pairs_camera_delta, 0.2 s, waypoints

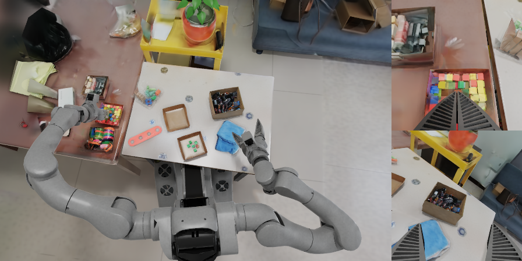R 234 -12 1140, -6 -56 83, 85 -47 -26, 119. L -494 -106 1364, 8 -11 99, 99 15 -6, 0. Camera 1329, -1 -31 -95

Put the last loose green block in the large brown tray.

R: grip=+1 | L: position x=+1 y=+1 z=+1 rotation rx=-0.3 ry=+0.0 rz=+0.1
